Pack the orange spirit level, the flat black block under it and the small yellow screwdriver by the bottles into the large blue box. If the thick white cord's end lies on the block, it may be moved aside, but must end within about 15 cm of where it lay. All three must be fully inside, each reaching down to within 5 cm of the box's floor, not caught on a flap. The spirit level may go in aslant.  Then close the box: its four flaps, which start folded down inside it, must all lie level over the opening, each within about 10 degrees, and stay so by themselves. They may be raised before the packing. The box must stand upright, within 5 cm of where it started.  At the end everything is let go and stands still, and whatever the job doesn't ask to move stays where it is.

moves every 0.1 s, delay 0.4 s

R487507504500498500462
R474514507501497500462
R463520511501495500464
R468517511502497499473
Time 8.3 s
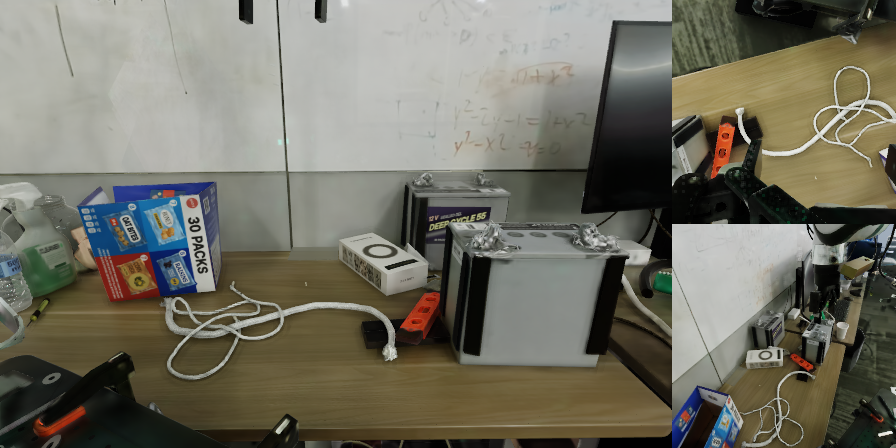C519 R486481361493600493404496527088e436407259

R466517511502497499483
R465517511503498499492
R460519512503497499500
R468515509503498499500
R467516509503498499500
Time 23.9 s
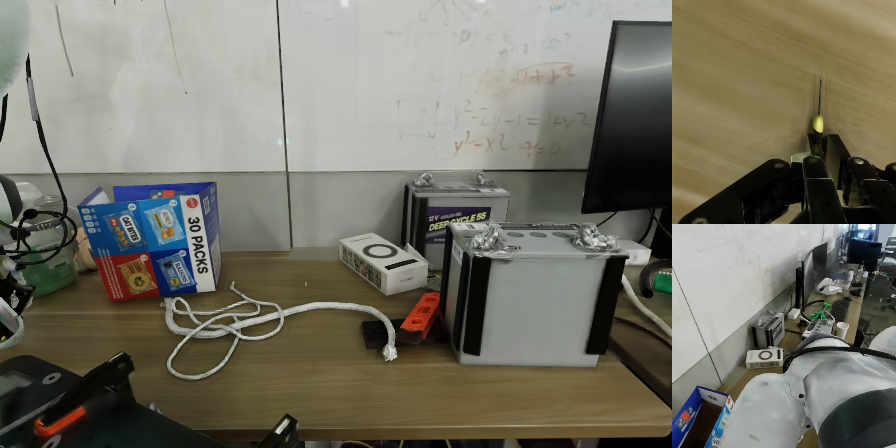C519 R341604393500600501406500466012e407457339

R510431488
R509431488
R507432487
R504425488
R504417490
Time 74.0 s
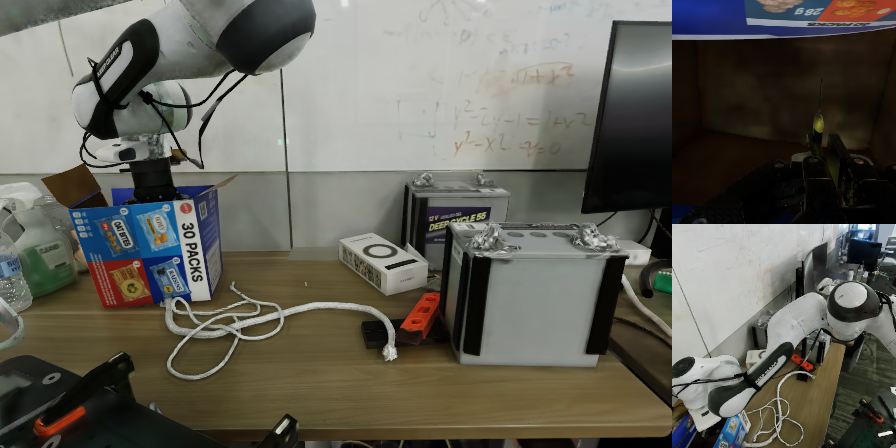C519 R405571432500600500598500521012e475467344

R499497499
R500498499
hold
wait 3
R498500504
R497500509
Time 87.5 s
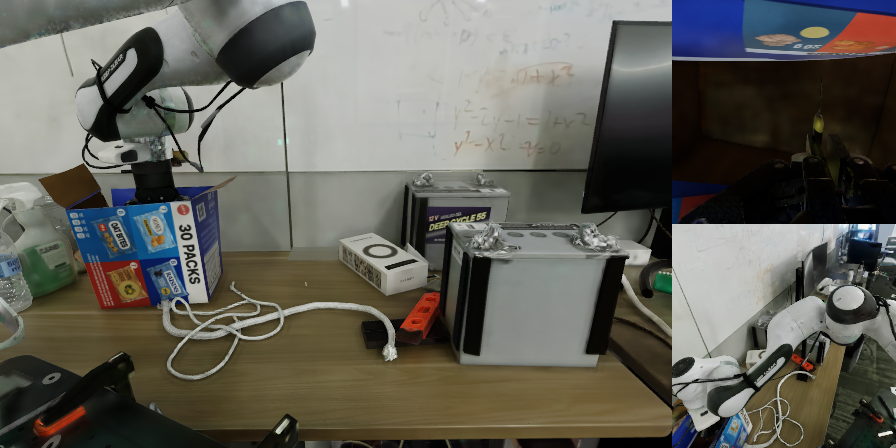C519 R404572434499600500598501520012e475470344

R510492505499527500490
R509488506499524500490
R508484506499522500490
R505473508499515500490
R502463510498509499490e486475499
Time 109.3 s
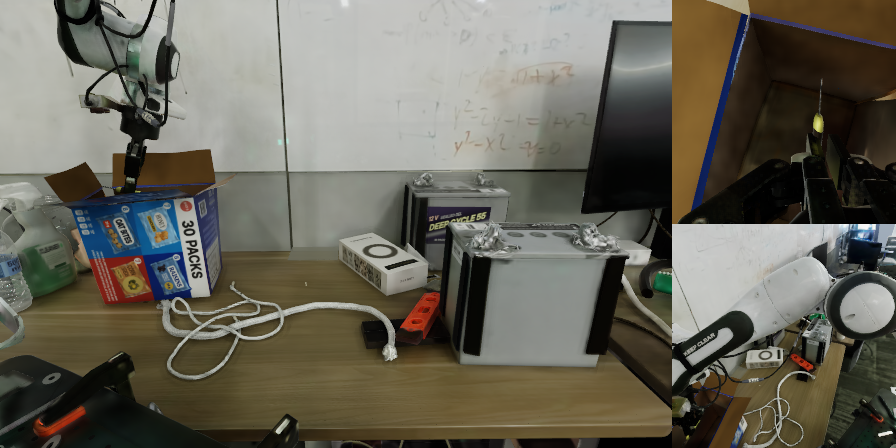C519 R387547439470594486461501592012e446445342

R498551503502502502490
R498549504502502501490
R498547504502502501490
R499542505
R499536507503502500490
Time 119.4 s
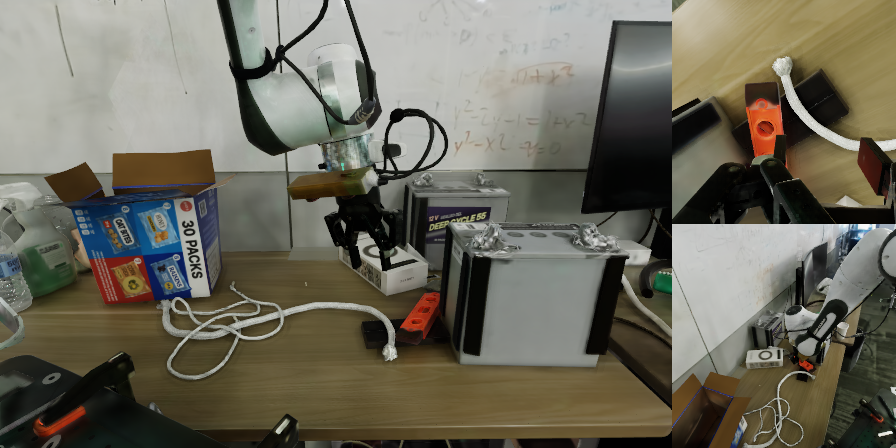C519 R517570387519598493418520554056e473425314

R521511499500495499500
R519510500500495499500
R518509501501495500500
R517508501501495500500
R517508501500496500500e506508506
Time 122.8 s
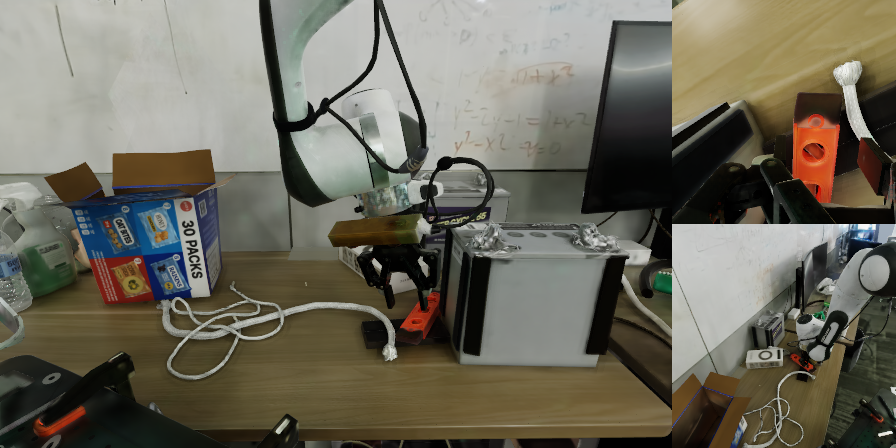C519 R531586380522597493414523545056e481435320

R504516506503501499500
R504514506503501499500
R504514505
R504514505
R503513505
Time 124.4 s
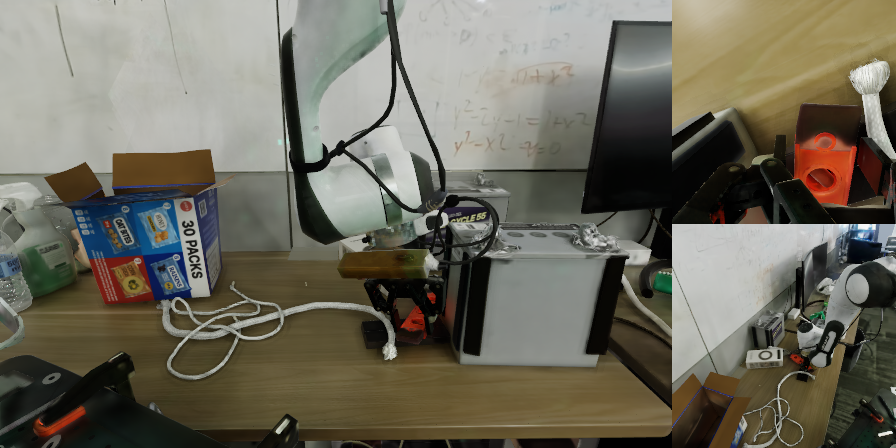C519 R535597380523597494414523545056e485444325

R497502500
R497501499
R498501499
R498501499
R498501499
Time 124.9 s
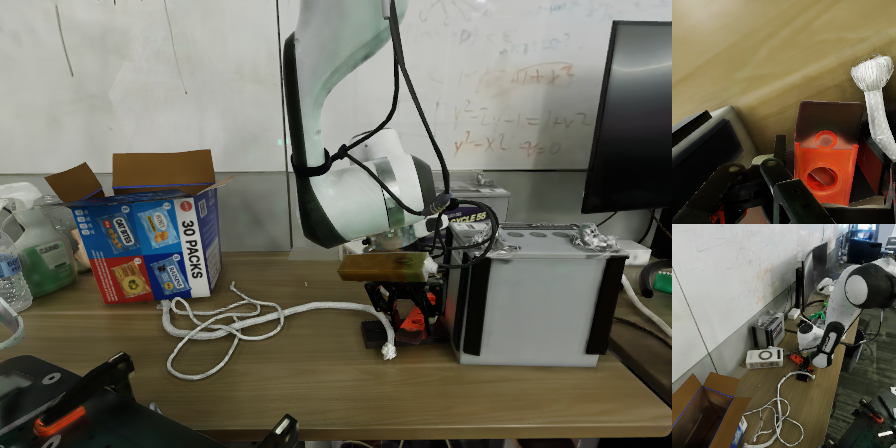C519 R535598381523597495414523546056e485444326

R498501499
R498501499
R498501499
R498501499
R498501499
R498501499
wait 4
R499500499499500500460
R499500499499500500460
R500500498499500500460
R504497499500500499460
R505496499500500499460
R505496499500500499460
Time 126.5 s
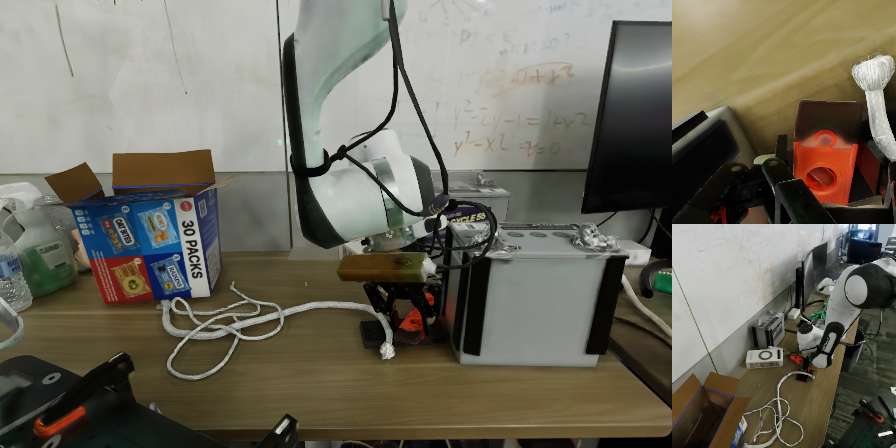C519 R534598381523597495414522546050e485444326

R505496499
R505496499
R504496499
R504496499
R500484499
R496473499
R487457500
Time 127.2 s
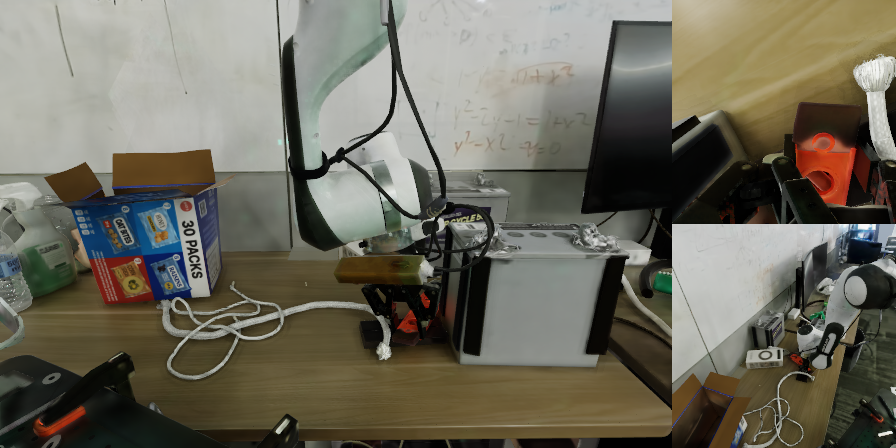C519 R533599381522597495414522546045e486445326

R478444499
R467432499
R460424498
R455421497
R453421495
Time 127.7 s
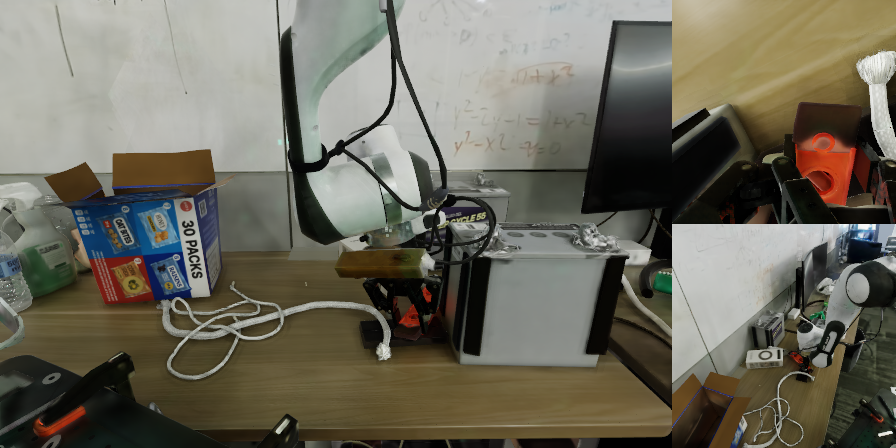C519 R533595382524597496414523546045e484442324

R450426496499502502490
R448431497499502503490
R444439501500503504490
R440446504500504504490
R441457507500504504490
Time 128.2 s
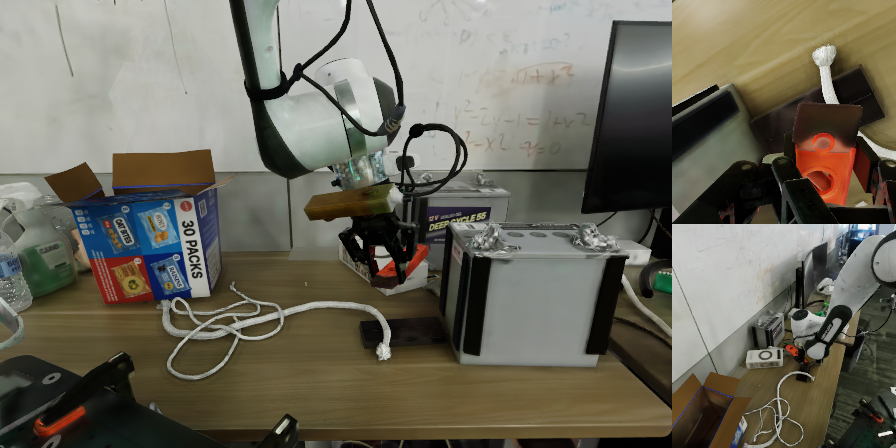C519 R522571385525597496415524547045e473426315

R443466508500505505490
R446472509501507505490
R448476510501508505490
R448477511501508504490
R448477513501508504490
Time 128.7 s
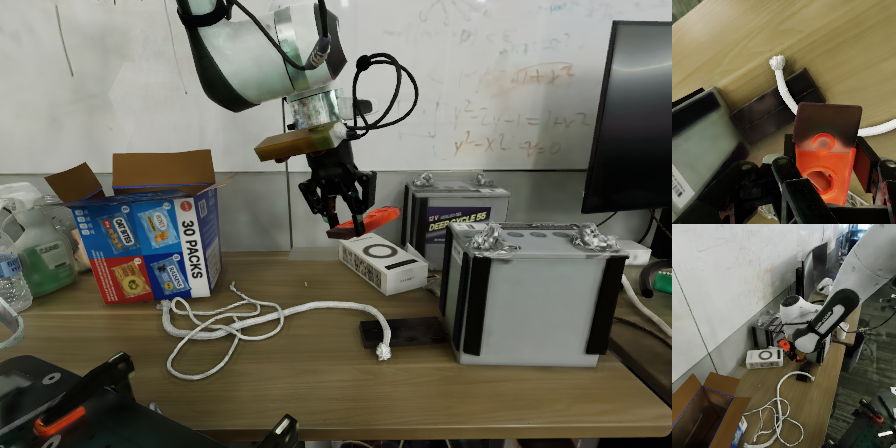C519 R504552389522597495417521551045e461415305

R460481510501506503490
R461479511501506504490
R459478513501507504490
R454476516501508505490
R462480513501506504490
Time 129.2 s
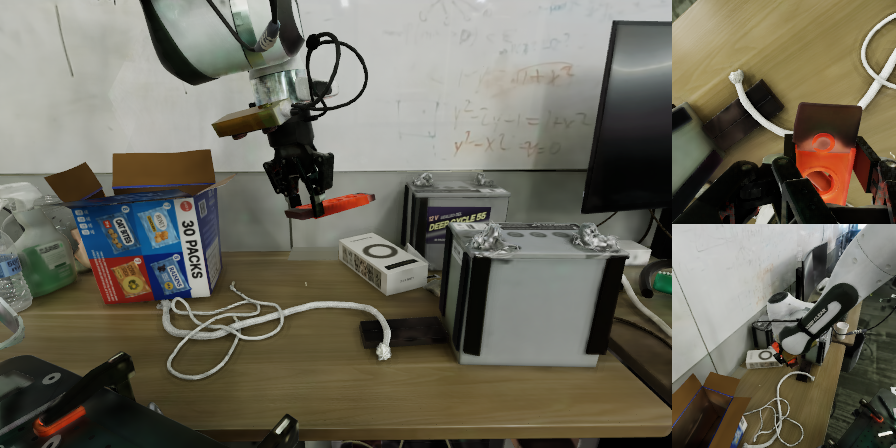C519 R488546394518598495420517558045e455413302

R459480513501506504490
R457479513501506504490
R452477515501507505490
R460480512500505504490
R458479513500506504490
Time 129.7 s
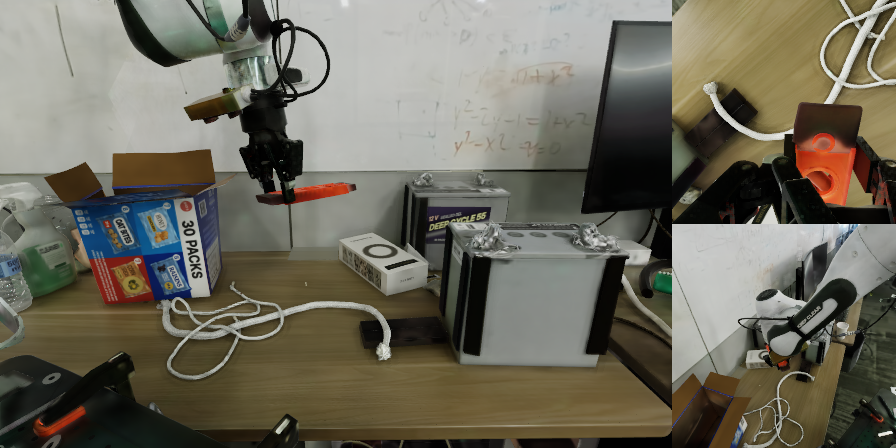C519 R476541398515599496424514564045e451412302

R456479514500507505490
R451477516501507505490
R459481512500505505490
R458481512500505505490
R455480513500506505490
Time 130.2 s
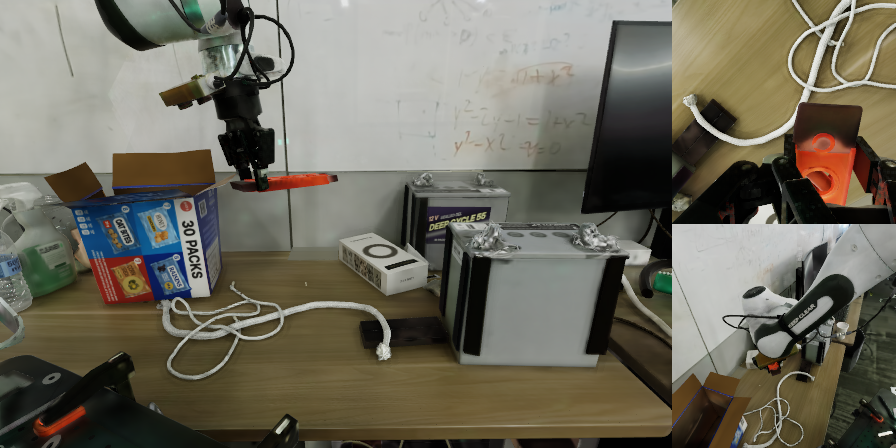C519 R464536403512599497428511569045e449412301

R450478516500507506490
R458482513500506505490
R455484514500506506490
R453485515499506506490
R448484517499507507490
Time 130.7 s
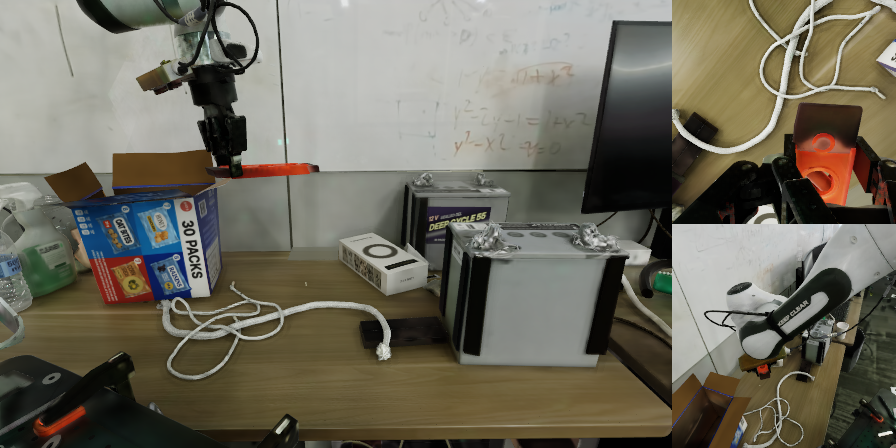C519 R452530408509600498433508574045e447412302

R443485519499507507490
R440487521498508508490
R440488521498508508490
R440491521497508509490
R440493522497508509490
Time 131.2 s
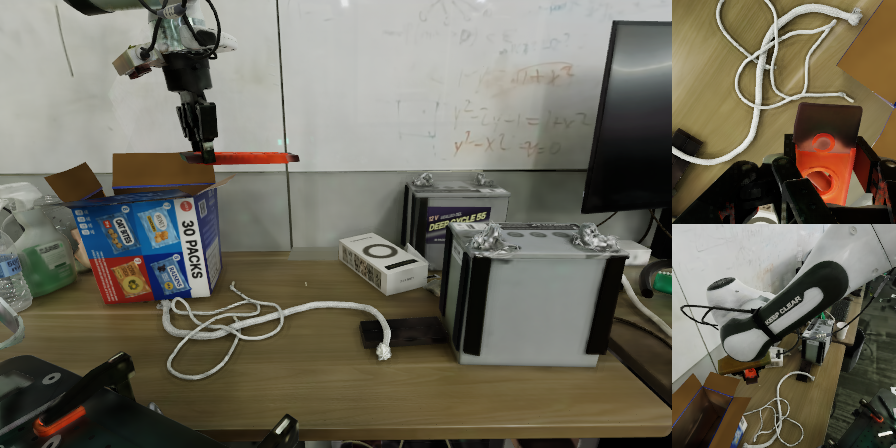C519 R440525413507600500439504579045e445412303

R440494522496507509490
R439496522495507510490
R439497522495507510490
R438498522495507510490e491521533
R452499516495505508490e491517526
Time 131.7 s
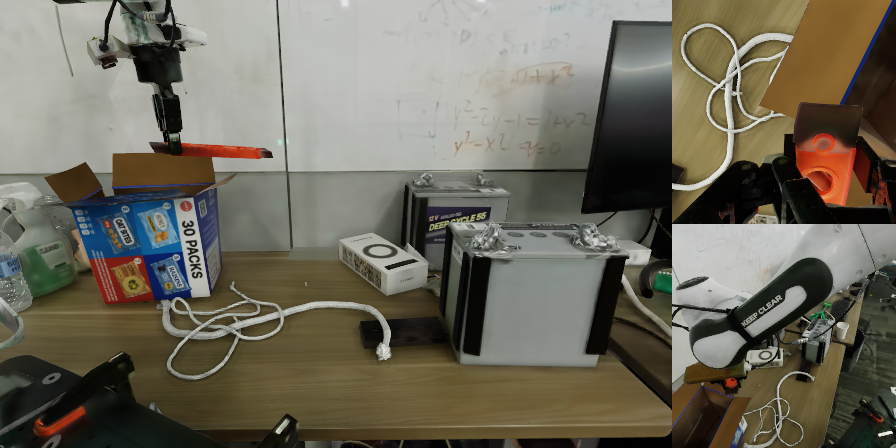C519 R423522420502600500446501584045e444415309

R452499516495505508490
R451500517495506509490
R448499518495507509490
R455499515495505508490
R458499514495505507490
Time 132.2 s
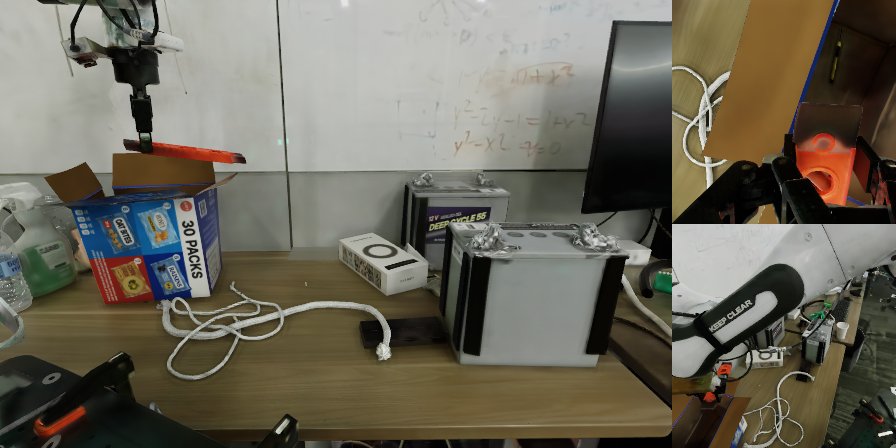C519 R407522427495600498453500588045e442420318

R461499512496504507490
R464498511496504507490
R466497509496503506490
R469497507496502506490
R472496505496502505490
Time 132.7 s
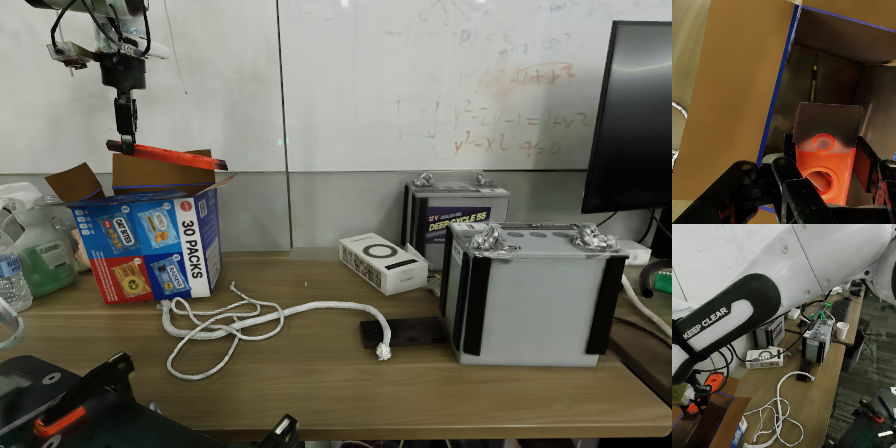C519 R395523432489599496459499591045e440425325

R474496504496502505490
R475496503497502505490
R475496503497502505490
R475496502497501505490
R477496501497501505490
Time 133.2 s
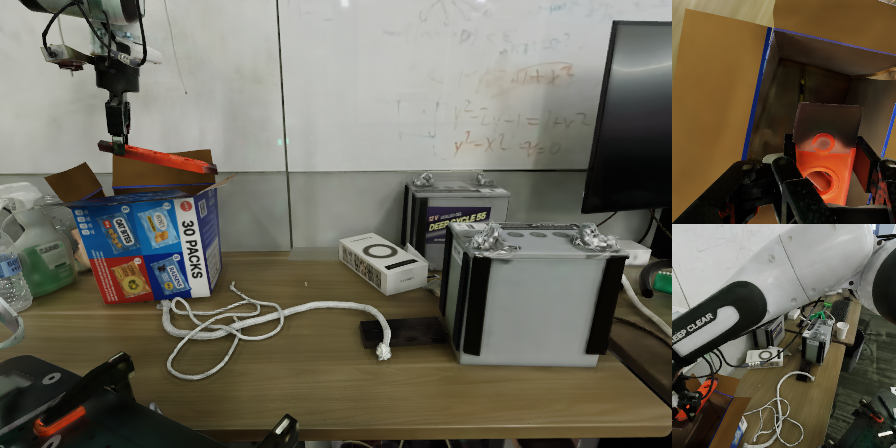C519 R389524436486599495462499593045e439429329

R480495500497501504490
R483495499497500504490
R484495498497500504490
R484495498497500504490
R484495498497500504490
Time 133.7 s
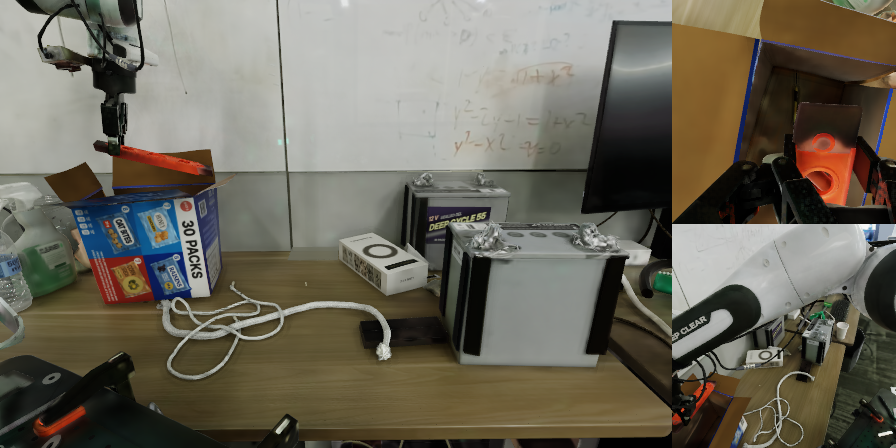C519 R386524437484599495464499593045e438431331

R487496499498500503490
R491497500
R496499500
hold
hold
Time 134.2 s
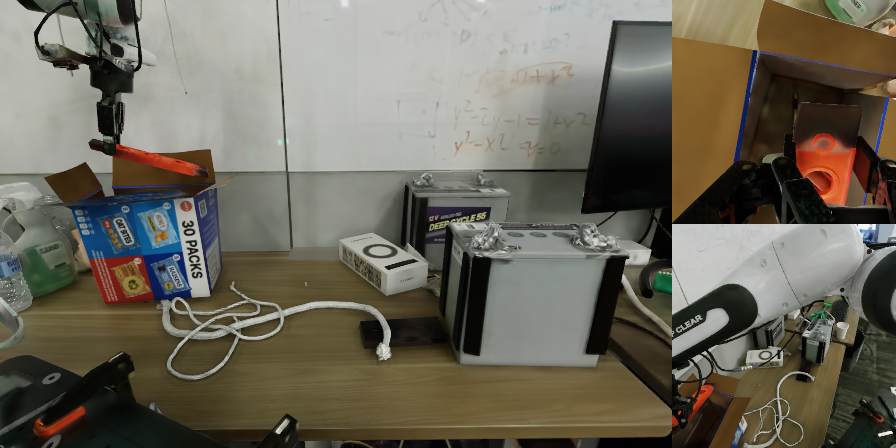C519 R384523437482598493465500594045e438432332

R502500500
hold
hold
hold
R498515499498499506490
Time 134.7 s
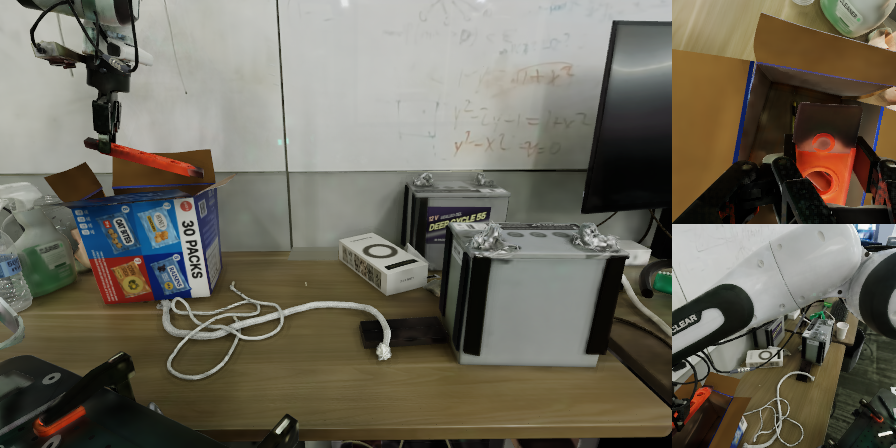C519 R382523437481598492465500594045e437433333

R496529498495499512490
R497533499495499513490
R499542502496500512490
R497546504498500511490
R493541503500501510490
R492542502501501507490
R494543501502501505490
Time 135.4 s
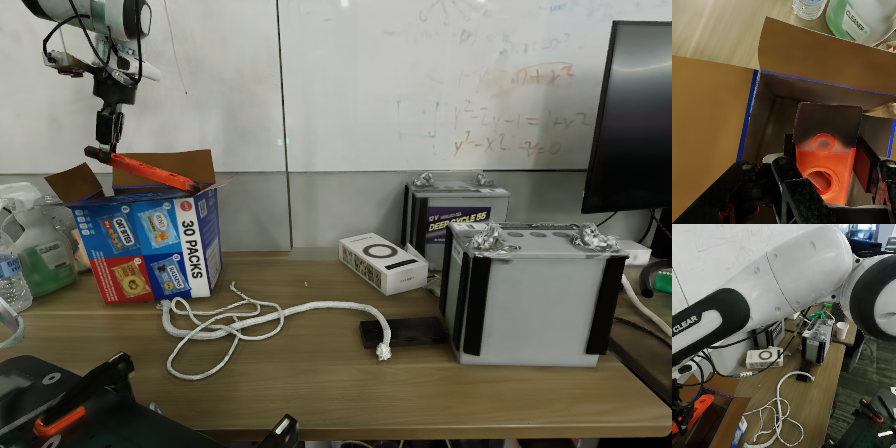C519 R381529436473595487464503593045e438436335

R495541500502500503490
R496543499502500503490
R497545500
R498544501
R500546501
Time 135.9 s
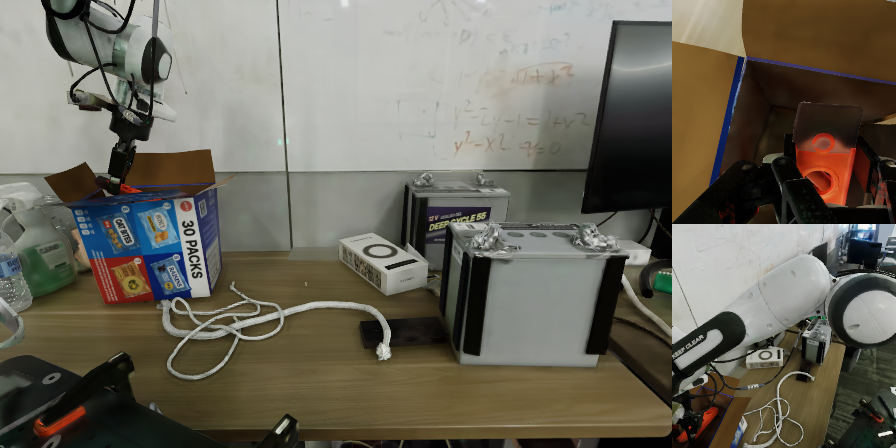C519 R381546437465592484464502593045e441443341

R501546501503500500490
R502542502503500499490
R501538503504500498490
R501533504504500497490
R500527504505499496490
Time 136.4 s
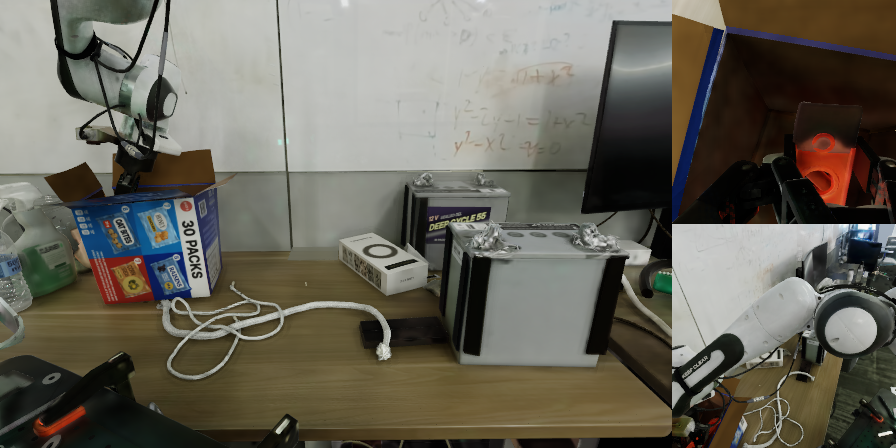C519 R380562436462591483464502593045e441451345

R499518505505499497490e491506502
R499515506505499495490
R499512506506500493490
R499512506506500493490
R499512505506500492490
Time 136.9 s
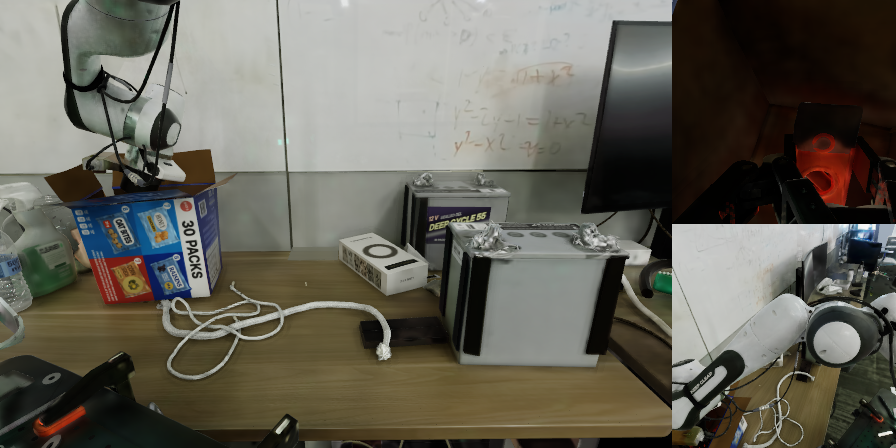C519 R380575435463591484465503594045e441457348

R501512504505501492490
R502512504505502492490
R502511505505502492490
R502509505505502494490
R501506504504502495490
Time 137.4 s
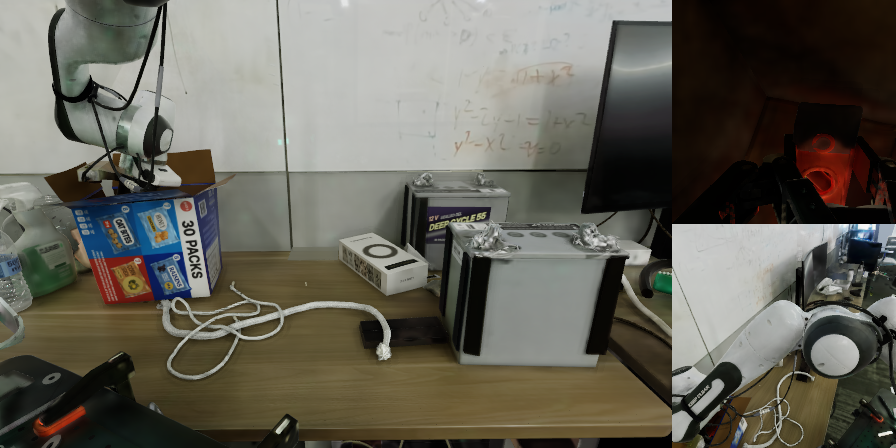C519 R380580435469594486463502593045e437458348

R501504504504502497490
R502503504503502497490
R502503504503502497490
R502503504503502497490
R501502502503501498490
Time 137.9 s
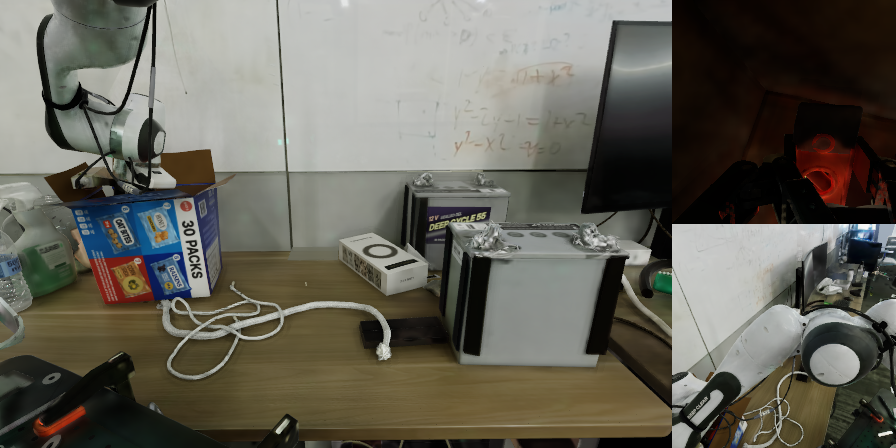C519 R379582436474596487463502593045e434458348

hold
R501501498
R501500497
R501499498
R501498498
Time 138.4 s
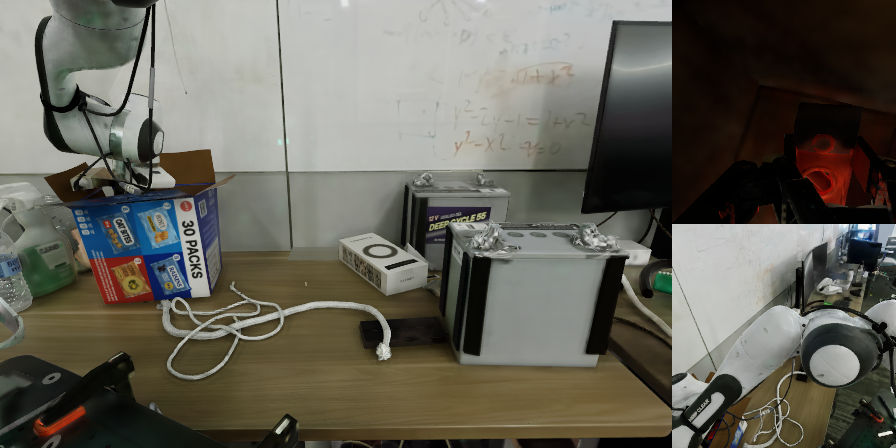C519 R380583437476597490464500593045e433459348

R501498499
R501497499
R501497499
R501497499
R501497499499500500514
R501498499499500500514
R501498498499500500514
R501499498499500500508
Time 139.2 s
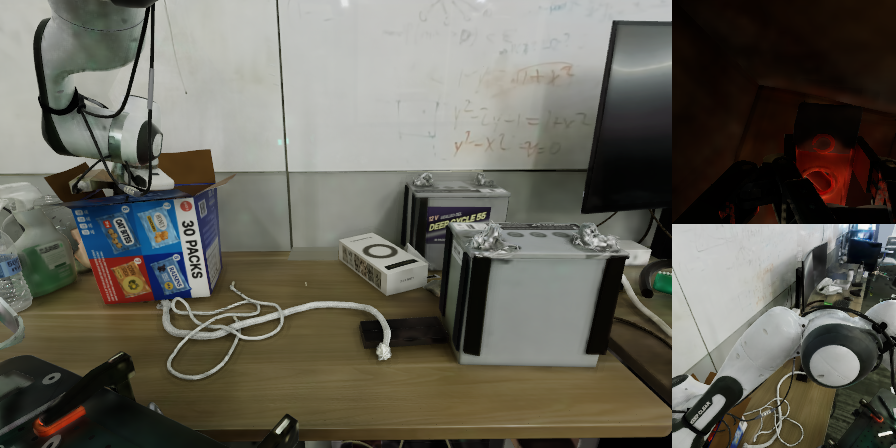C519 R380583437476597491464500593045e433458348

R501501497
R501502497
R501502498
hold
hold
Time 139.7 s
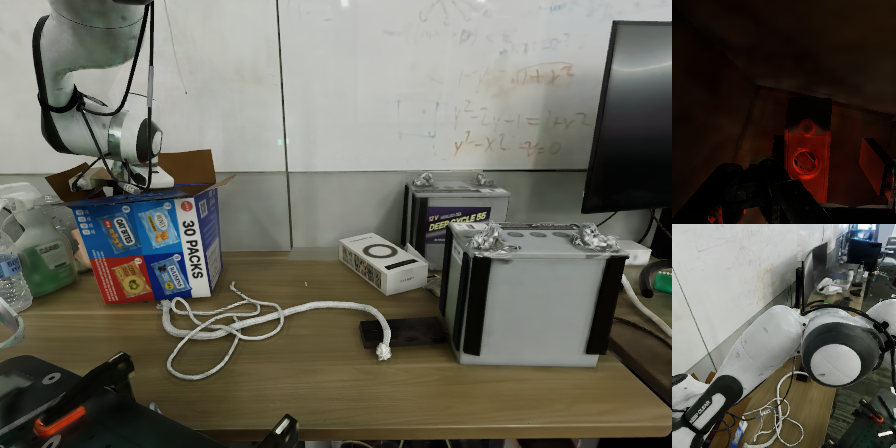C519 R380582437476597491464499593059e433458348

hold
hold
R500492496
R501484493
R501465492
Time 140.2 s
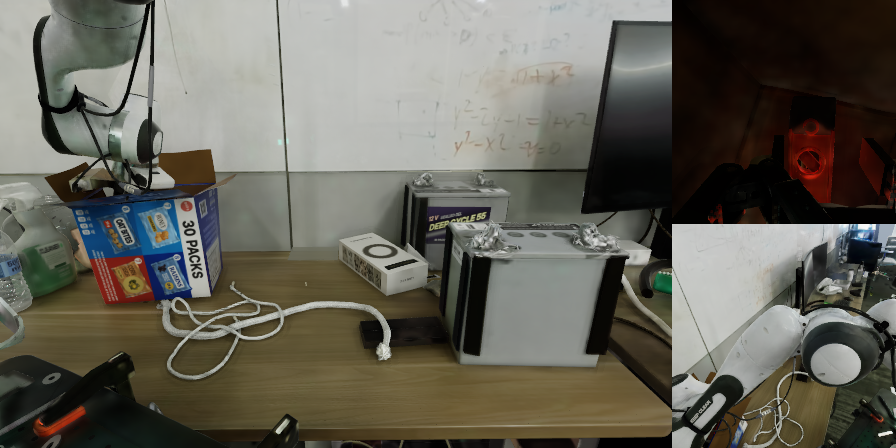C519 R380583436476597491464500593059e433458348

R502448490
R501435490
R501429489
R501427487
R501427485
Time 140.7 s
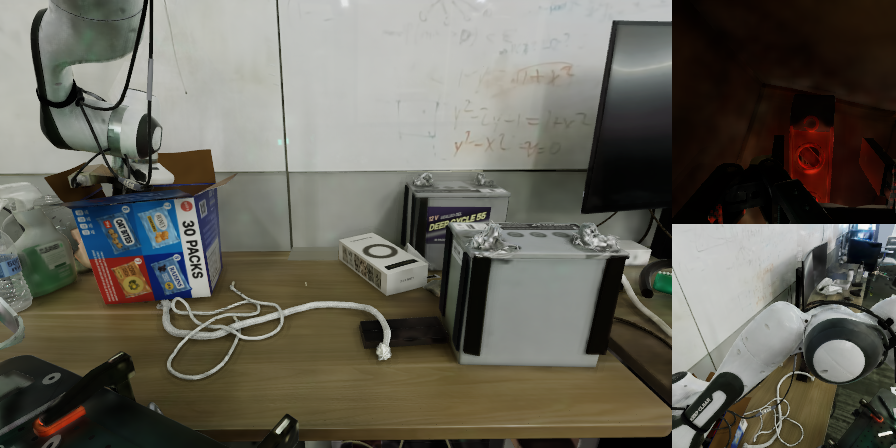C519 R381579436477597491464500593059e434455346

R504428484
R506427483
R517443482500502500530
R528459481501503499530
R529476481501503498528
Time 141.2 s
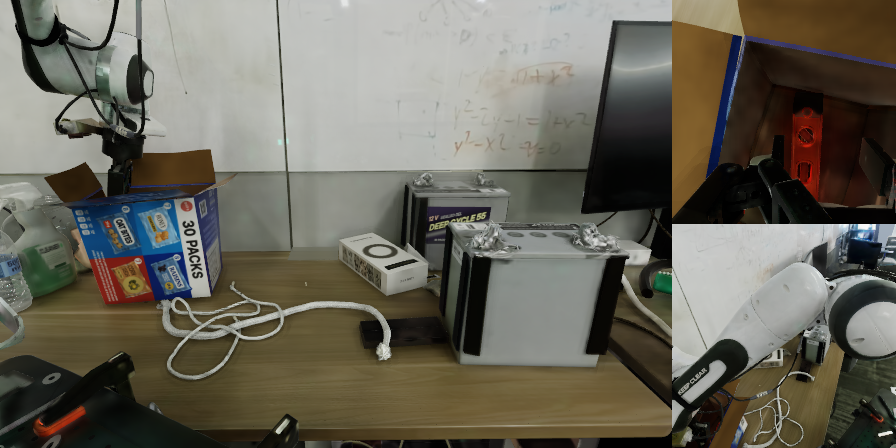C519 R382553435478597491464501593059e436440338

R534489481501504498519
R537496482501504497511
R541498484502504496500
R532498489503503497500
R533498491504503496500
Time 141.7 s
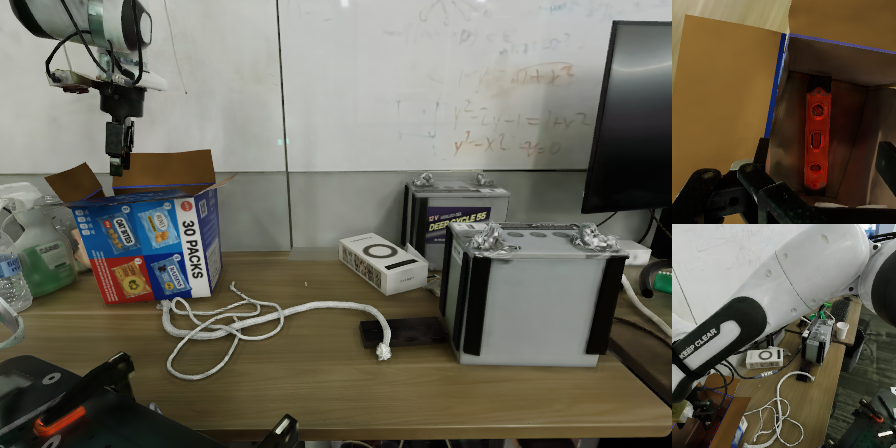C519 R391535430481598492466501594082e439428328

R535498492505503496500
R541498492506503495500
R533498495506502496500
R535500494506502495500
R537501494506501495500
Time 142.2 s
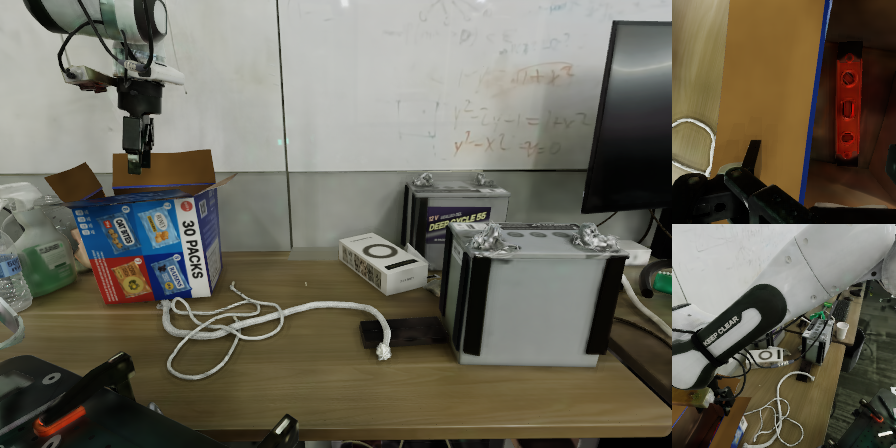C519 R405534423486599491471505596089e441423322

R541503493506501494500
R532502496505501496500
R533503496505501496500
R534505496506501496500
R540507495506501496500
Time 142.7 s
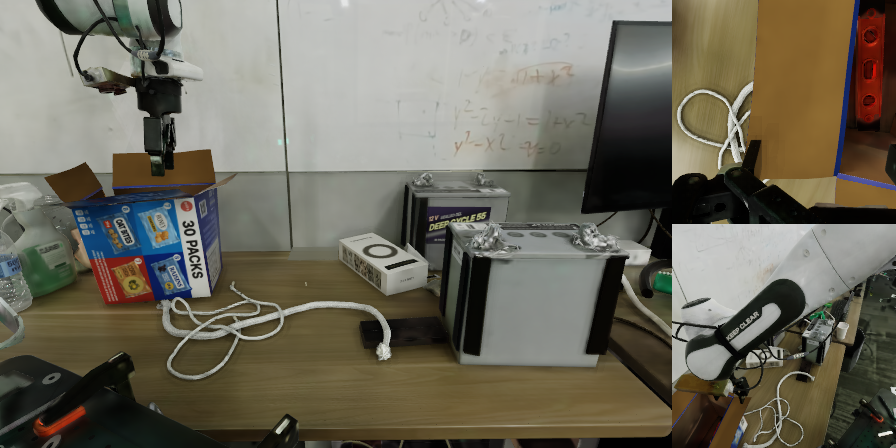C519 R419534419492599493476504597089e443419316

R530505497505500497500
R532506496505499497500
R533508497505499497500
R539511496505499496500
R530508498505498497500
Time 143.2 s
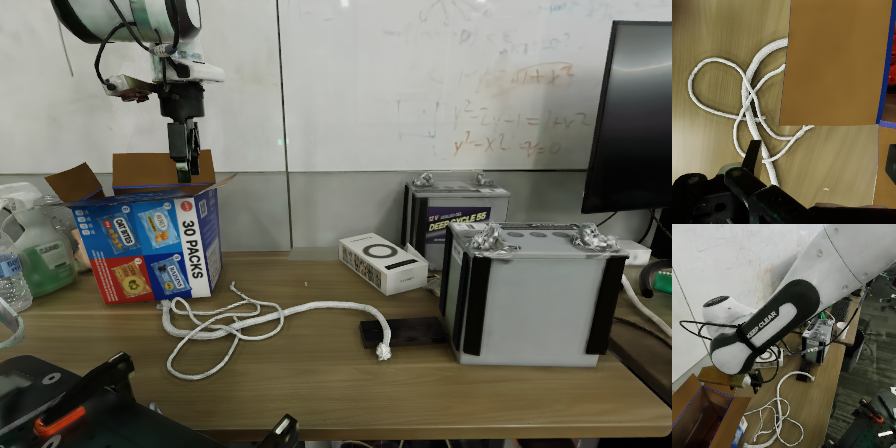C519 R433537414498600495480504598089e444416312

R531510498505497498500
R532512498505497498500
R538515497505497497500
R530512499504497498500
R531513499504497498500
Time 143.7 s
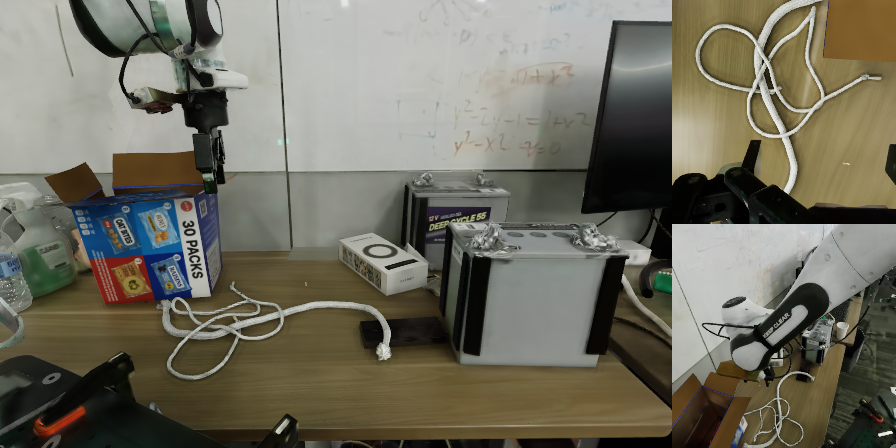C519 R446541410502600496484504599089e446415310

R532515500504497498500
R537519499504497497500
R530517501504497498500
R531519502504497498500
R532521502504496499500
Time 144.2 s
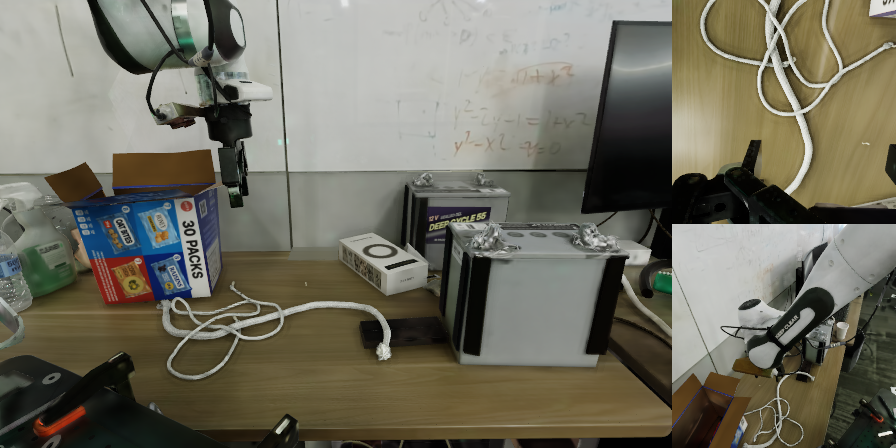C519 R458546406505600496486504599089e449415309

R537524502504496498500
R530521504504496499500
R532522504504497498500
R533523503504497498500
R537525502503497498500
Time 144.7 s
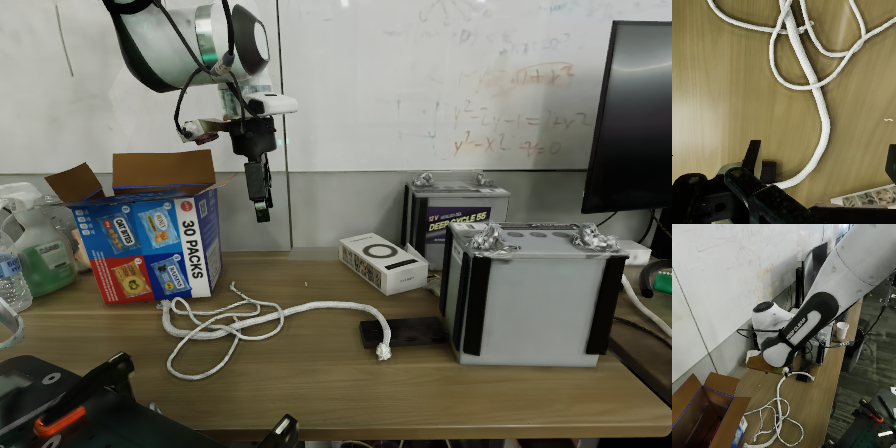C519 R471552401509600497488504599089e451416310

R530521504503496498500e507510515
R532522504503496498500e508512517
R534523504504496498500
R537525503504496497500
R529521505503496497500
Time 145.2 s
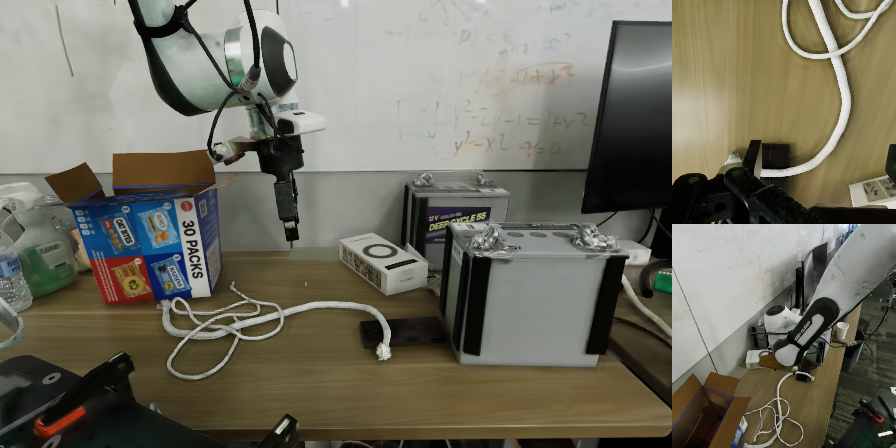C519 R483559397511599497490504599089e455418312

R531522504503496497500
R534523504503496498500
R540525503503496497500
R535521505503496498500
R537523506503496497500
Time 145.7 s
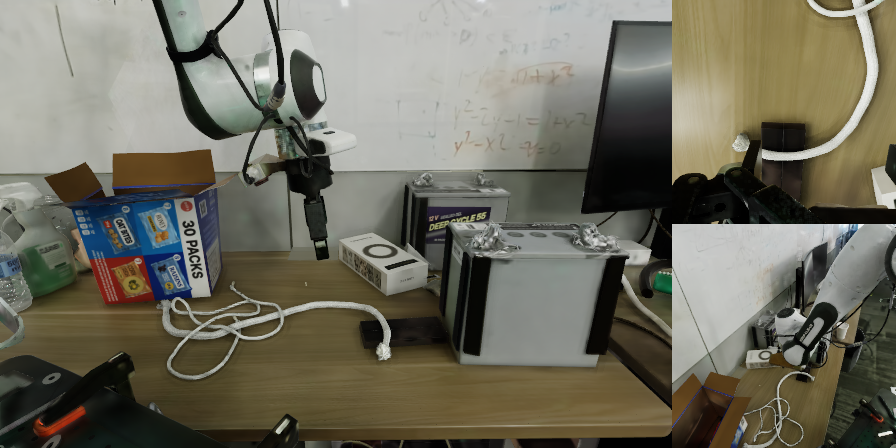C519 R496565393514599498492503600089e459421316

R539524508503496497500
R542525507503496496500
R536522509503496497500
R534521509503496497500
R530519511503496497500
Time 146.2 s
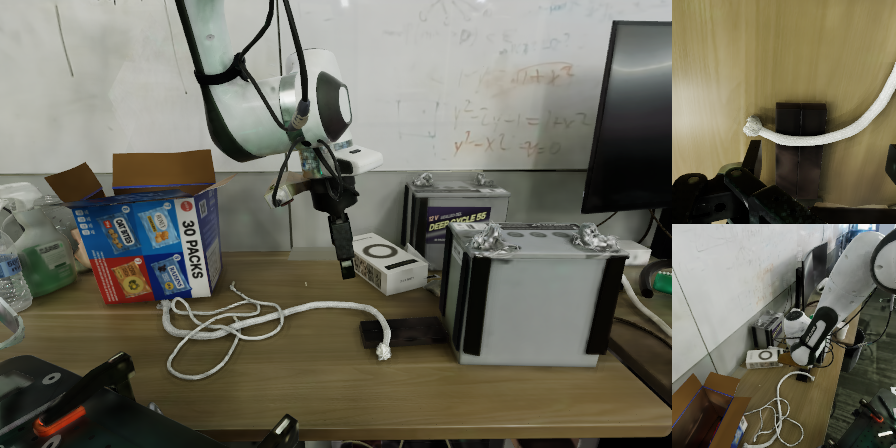C519 R507572388515599498493503600089e463424319

R528517511503496497500
R525515511503495498500
R522514512503495498500
R520512512503495498500
R518511512503495498500
